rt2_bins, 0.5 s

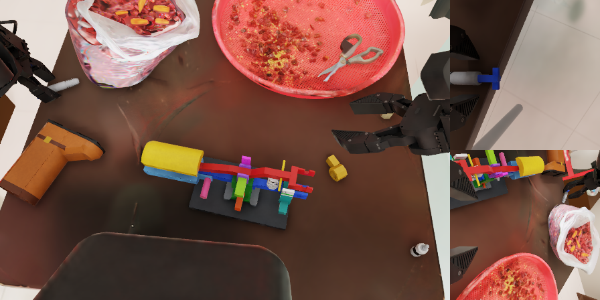R 441 -232 238, 38 64 -67, 86 -50 0, 66. L 618 456 20, 26 -15 -95, 87 47 16, 50. Camera 73 -45 819, 45 4 -89, 9 -100 0

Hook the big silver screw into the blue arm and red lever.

0 128 128 128 128 128 128 96 129 127 129 127 128 128 236
